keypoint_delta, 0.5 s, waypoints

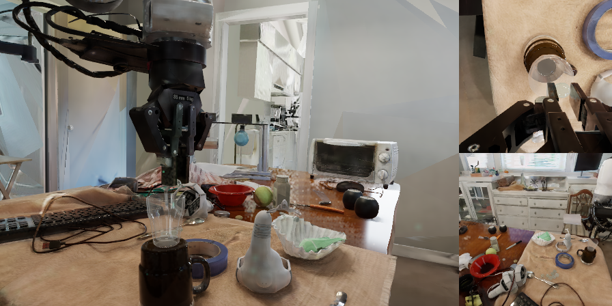R -69 71 391, 0 100 -2, 54 1 84, 16. Camera 262, 0 10 100, 100 -4 0

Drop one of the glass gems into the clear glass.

R491502491508501518491500491
